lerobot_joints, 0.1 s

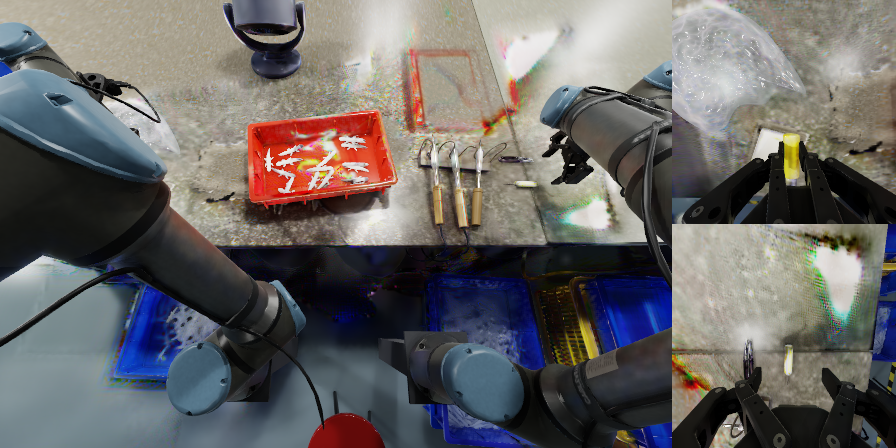R joints -113 -115 -96 -59 92 67, 518 -607 89, 0 0 -100, -100 0 0, 88. L joints -47 -112 -93 -62 93 45, 542 586 137, 3 5 -100, -4 -100 -5, 24. Camera 80 6 753, 37 1 -93, 1 -100 0
{"right_j1.pos": -112.8, "right_j2.pos": -114.5, "right_j3.pos": -95.8, "right_j4.pos": -59.3, "right_j5.pos": 91.5, "right_j6.pos": 67.1, "right_grip.pos": 100, "left_j1.pos": -46.9, "left_j2.pos": -111.8, "left_j3.pos": -93.1, "left_j4.pos": -62.5, "left_j5.pos": 92.6, "left_j6.pos": 45.2, "left_grip.pos": 27}

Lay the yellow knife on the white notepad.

{"right_j1.pos": -112.8, "right_j2.pos": -114.5, "right_j3.pos": -95.8, "right_j4.pos": -59.3, "right_j5.pos": 91.5, "right_j6.pos": 67.1, "right_grip.pos": 100, "left_j1.pos": -41.1, "left_j2.pos": -112.2, "left_j3.pos": -91.6, "left_j4.pos": -65.8, "left_j5.pos": 92.1, "left_j6.pos": 53.1, "left_grip.pos": 0}
